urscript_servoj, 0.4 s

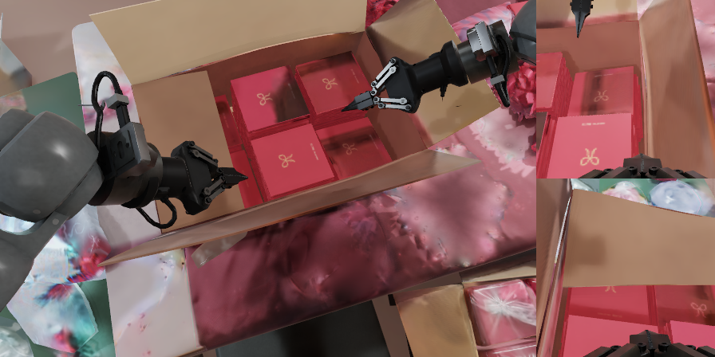R joints 34 25 -72 99 49 -6 -52, 495 -89 334, 13 75 -65, 96 6 27, 0. L joints 116 19 -86 -116 -59 24 49, 393 117 379, 12 -68 -72, -99 -7 -10, 0. Camera 188 154 910, 34 -13 -93, -24 -97 4
servoj([0.5994, 0.4365, -1.2633, 1.7207, 0.8492, -0.0981, -0.9122]) # right
rq_move(255) # right
servoj([2.0186, 0.3368, -1.4984, -2.0280, -1.0236, 0.4212, 0.8467]) # left
rq_move(255) # left

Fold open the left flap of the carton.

servoj([0.4715, 0.7759, -1.2823, 1.4421, 0.8593, -0.0485, -0.7967]) # right
servoj([1.9185, 0.1863, -1.4806, -2.0607, -0.9289, 0.4835, 1.0383]) # left
